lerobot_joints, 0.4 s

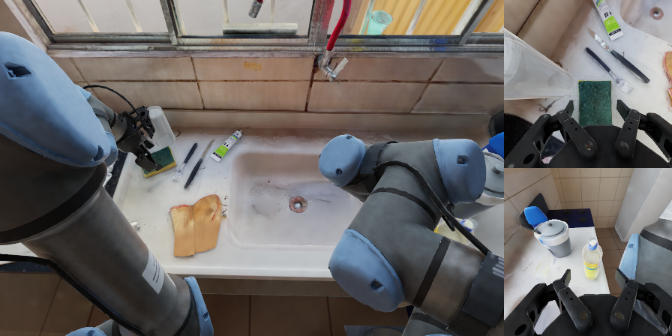R joints -38 -67 -131 -117 65 156, 259 -346 305, -7 -76 -64, -100 8 0, 88. L joints -60 -108 -122 -41 70 91, 528 326 131, 16 -30 -94, -89 -46 0, 87. Camera 44 16 846, 53 1 -85, 2 -100 0
{"right_j1.pos": -38.2, "right_j2.pos": -67.2, "right_j3.pos": -130.9, "right_j4.pos": -117.0, "right_j5.pos": 65.0, "right_j6.pos": 156.2, "right_grip.pos": 100, "left_j1.pos": -60.1, "left_j2.pos": -108.2, "left_j3.pos": -121.8, "left_j4.pos": -40.6, "left_j5.pos": 69.9, "left_j6.pos": 91.3, "left_grip.pos": 99}

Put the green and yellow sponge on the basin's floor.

{"right_j1.pos": -38.2, "right_j2.pos": -67.2, "right_j3.pos": -130.9, "right_j4.pos": -117.0, "right_j5.pos": 65.0, "right_j6.pos": 156.2, "right_grip.pos": 100, "left_j1.pos": -60.2, "left_j2.pos": -110.3, "left_j3.pos": -122.5, "left_j4.pos": -37.9, "left_j5.pos": 69.9, "left_j6.pos": 91.3, "left_grip.pos": 54}
